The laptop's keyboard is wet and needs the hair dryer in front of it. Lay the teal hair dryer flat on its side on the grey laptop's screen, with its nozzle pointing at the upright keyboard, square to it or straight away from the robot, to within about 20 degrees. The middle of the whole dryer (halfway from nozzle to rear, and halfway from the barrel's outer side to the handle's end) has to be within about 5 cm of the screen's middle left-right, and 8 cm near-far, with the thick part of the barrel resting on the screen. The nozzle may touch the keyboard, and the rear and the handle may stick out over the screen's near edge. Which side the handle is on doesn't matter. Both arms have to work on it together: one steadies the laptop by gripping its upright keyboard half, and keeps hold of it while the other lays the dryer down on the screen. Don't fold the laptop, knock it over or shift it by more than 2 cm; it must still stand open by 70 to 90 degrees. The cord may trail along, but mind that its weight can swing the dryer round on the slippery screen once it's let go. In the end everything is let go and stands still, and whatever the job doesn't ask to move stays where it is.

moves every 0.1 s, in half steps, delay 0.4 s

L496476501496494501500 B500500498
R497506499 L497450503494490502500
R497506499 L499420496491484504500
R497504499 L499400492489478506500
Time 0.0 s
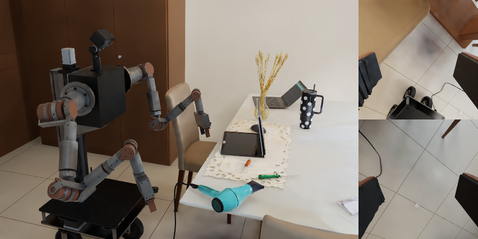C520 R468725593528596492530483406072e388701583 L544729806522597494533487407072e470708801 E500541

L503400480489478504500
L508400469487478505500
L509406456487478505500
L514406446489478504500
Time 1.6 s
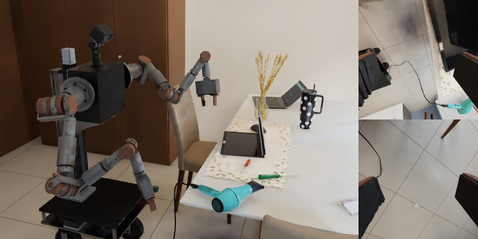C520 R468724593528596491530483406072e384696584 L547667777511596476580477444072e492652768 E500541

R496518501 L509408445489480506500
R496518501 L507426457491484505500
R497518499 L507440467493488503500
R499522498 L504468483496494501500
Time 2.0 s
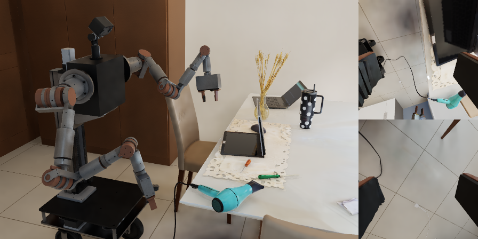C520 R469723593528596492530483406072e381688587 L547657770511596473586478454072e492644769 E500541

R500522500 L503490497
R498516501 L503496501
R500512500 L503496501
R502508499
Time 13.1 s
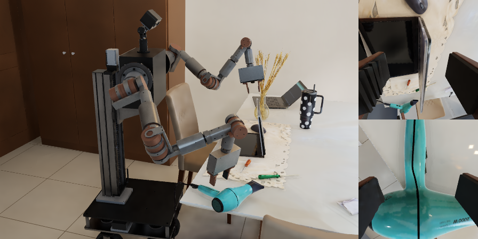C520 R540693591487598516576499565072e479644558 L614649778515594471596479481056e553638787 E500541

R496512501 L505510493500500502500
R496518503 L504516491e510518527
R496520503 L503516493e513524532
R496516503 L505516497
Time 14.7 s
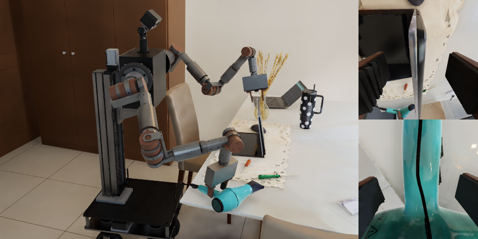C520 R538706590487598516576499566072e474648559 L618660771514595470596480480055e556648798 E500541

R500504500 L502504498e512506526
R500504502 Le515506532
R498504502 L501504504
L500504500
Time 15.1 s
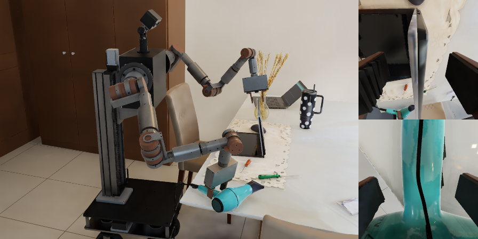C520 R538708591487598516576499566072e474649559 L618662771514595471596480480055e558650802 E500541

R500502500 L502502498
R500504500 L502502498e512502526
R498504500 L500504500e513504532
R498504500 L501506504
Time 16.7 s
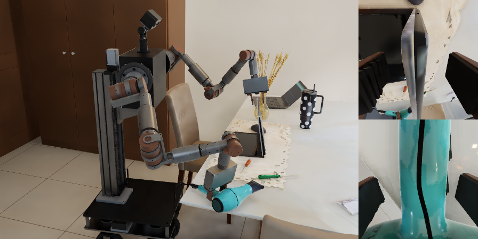C520 R537710591487598516576499566072e473650559 L619664770514595471596480480055e562653812 E500541

R500498500500500500460 L500500500500500500460
R500500502500500500460 L500498500500500500465
R500500500500500500461 L500498500500500500480
R500498500500500500462 L500498500500500500486
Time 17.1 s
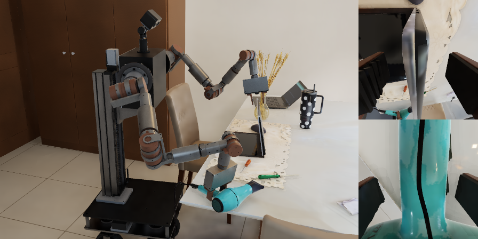C520 R537710591487598516576499566061e473650559 L619664770514595471596480480045e562653812 E500541

R500498500500500500462 L500500500500500500486
L500500500500500500486
hold
hold
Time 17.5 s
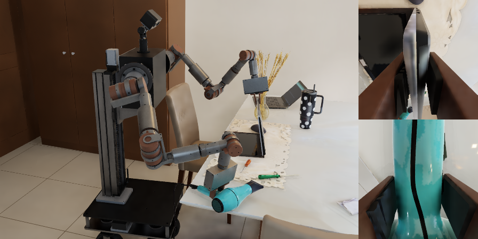C520 R538710591487598516576499566039e474650559 L619664770514595471596480480014e562653812 E500541

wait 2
R500474502
R500448502
R499426525500504498490
R500414547500508498490
R500422567500510498490
R500430580500514498490
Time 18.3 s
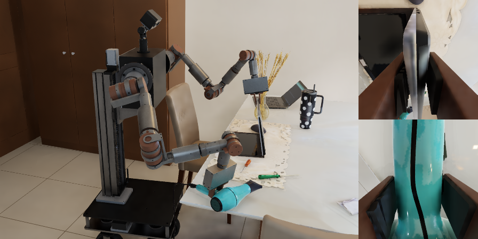C520 R536708592486598516575500566039e474649559 L619664770514595471596480480015e562653812 E500541

R499432584500514498490
R498434586500512498490
R498434588500512498490
R500432588501514496490e564478532
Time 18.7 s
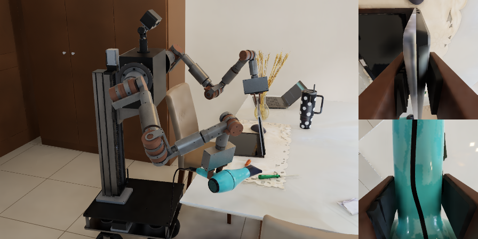C520 R536693600487598516580501560039e479647559 L619664770514595471596480480015e562653812 E500541

R498432588501514496490e563466530
R497432582498514498490
R498434588500512498490
R498436590502514498490e573460554
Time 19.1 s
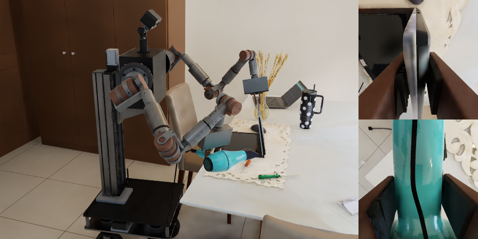C520 R534677621490598517587501550039e493648569 L619664770514595471596480480015e562653812 E500541

R501458563502508498490e546452523
R503478532498502498490
R501486524498504500490
R499488527e514468499
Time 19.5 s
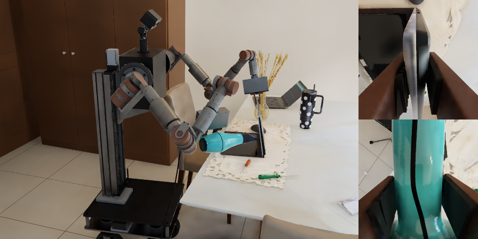C520 R533664640492598517592501539039e507644579 L619664770514595471596480480015e562653812 E500541

R499488527500504500490e510458490
R503486522
R503486524500504498490
R501490524e511472502
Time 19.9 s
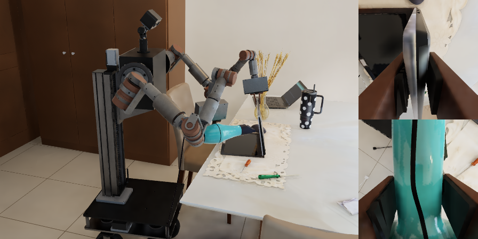C520 R533659649493598517593500536039e514638584 L619664770514595471596480480014e562653812 E500541

R501492524500502500490e510468498
R501494524500504500490
R503494524
R502494528500502500490
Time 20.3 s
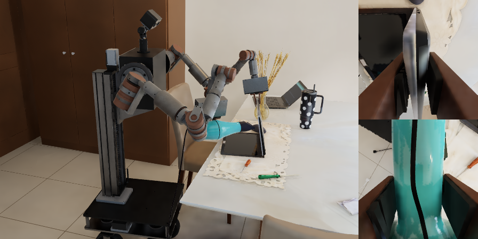C520 R533657653494598517595500533039e517633585 L619664770514595471596480480014e562653812 E500541

R502494528e515478513
R502494528500504500490e512474510
R501494526
R501494524
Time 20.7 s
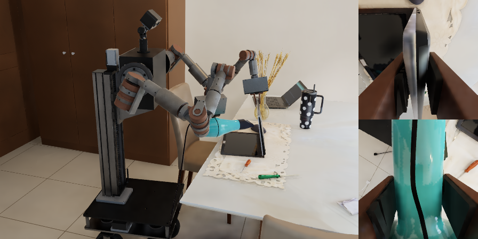C520 R533656658494598517595500531039e519629586 L619664770514595471596480480014e562653812 E500541

R503496526500502498490
R504500528
R502502528500502500490e511488516
R502502528500504500490e511488516
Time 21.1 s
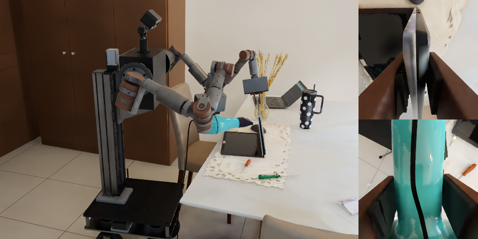C520 R534655665495598517596500528039e523626591 L619664770514595471596480480014e562653812 E500541

R503500526
R504500528500502500490
R504500528
R503500526500502500490
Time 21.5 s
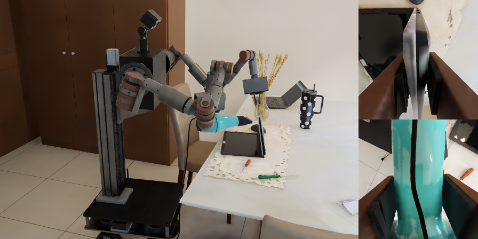C520 R534655671496599517596500526039e525625595 L619664770514595471596480480014e562653812 E500541

R503502526
R501502526500504500490
R502502528
R504502528
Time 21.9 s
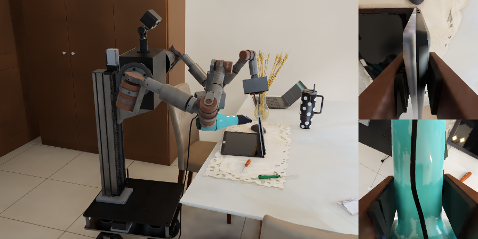C520 R535656676496599516597500525039e528625600 L619664770514595471596480480014e562653812 E500541

R504504528500502500490
R504504528
R503502526500504500490
R503502526
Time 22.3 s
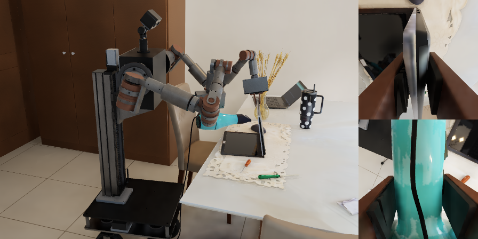C520 R535657682496599516597500523039e530625605 L618664770514595471596480480014e562653812 E500541

R503502526
R502502528500502500490
R502504528
R504504528500504500490
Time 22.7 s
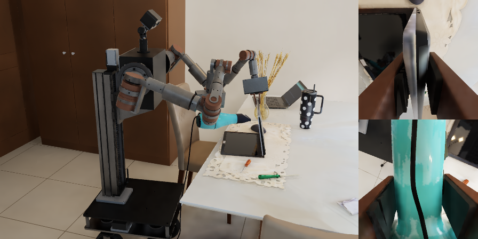C520 R536658688496599516598500520039e531625611 L618664770514595471596480480014e562653812 E500541

R504502528
R502502528
R501502526500502500490
R503502526
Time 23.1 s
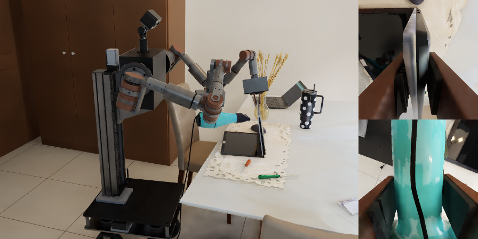C520 R537659693497599516598500518039e532626616 L618664770514595471596480480014e562653812 E500541

R503502526500504500490
R503504526
R504504528
R502502528500502500490
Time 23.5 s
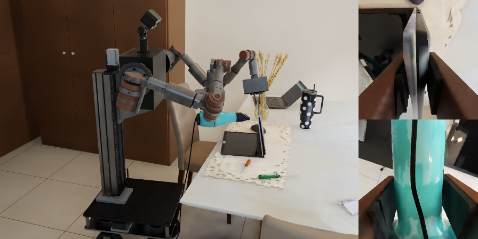C520 R537660699497599516599500517039e533626621 L618664770514595471596480480014e562653812 E500541

R501502526
R504504528502504500490
R504504528
R503502524
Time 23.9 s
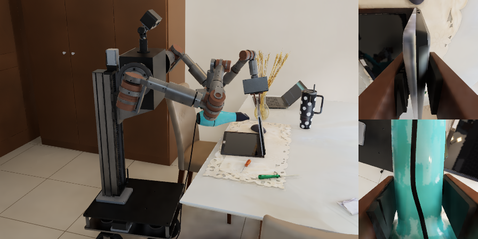C520 R538661705497599516599500514039e534626626 L618664770514595471596480480014e562653812 E500541

R503502524500502500490
R501502526e498506531
R502504528500504500490e499506533
R502504530
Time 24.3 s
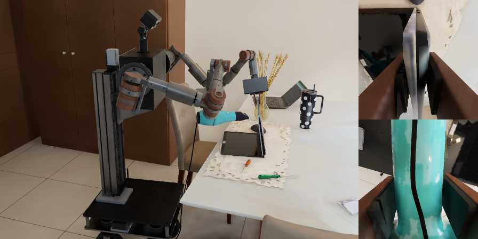C520 R539662710498599517599500512039e534626631 L618664770514595471596480480014e562653812 E500541

R504502528500502500490
R504502528
R504502528500504500490
R503502524
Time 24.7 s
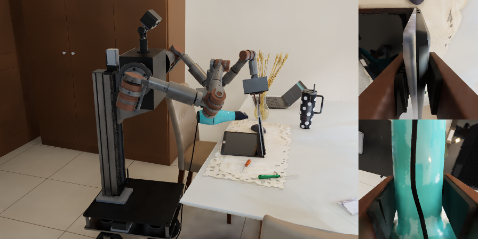C520 R540663716498599517599500510039e534627636 L618664770514595471596480480014e562653812 E500541

R501504524
R503504526500502500490
R504504528
R504504528500504500490
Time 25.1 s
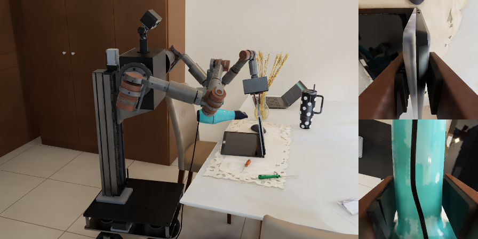C520 R541664722499599517600500508039e534627642 L618664770514595471596480480014e562653812 E500541

R503504526
R504504528500502500490
R504504528500502500490
R503502524500502500490
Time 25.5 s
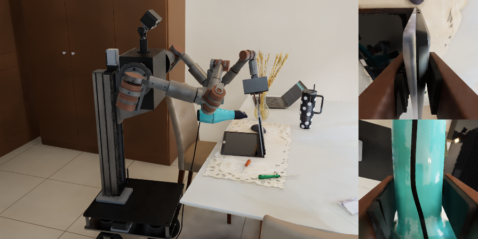C520 R542665727499599517600500506039e533626647 L618664770514595471596480480014e562653812 E500541

R504510520
R510516516500502500490
R511518514
R509520514500502500490
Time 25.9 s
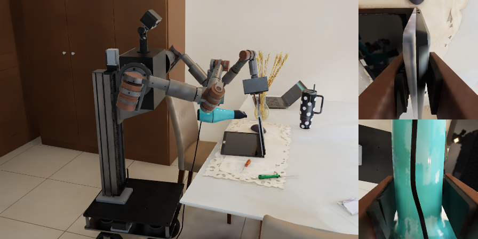C520 R542666733499599516600500504039e533626651 L618664770514595471596480480014e562653812 E500541

R509520514
R509518514500502500490
R511520514
R508514511
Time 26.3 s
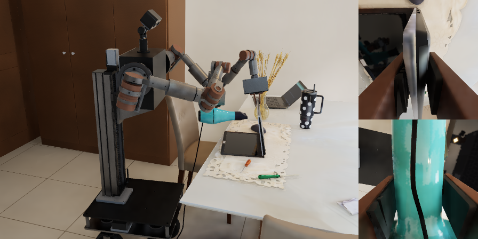C520 R545670737500599516600500502039e532627655 L618664770514595471596480480014e562653812 E500541

R507516505
R511522502500502500490
R512524500
R512522500
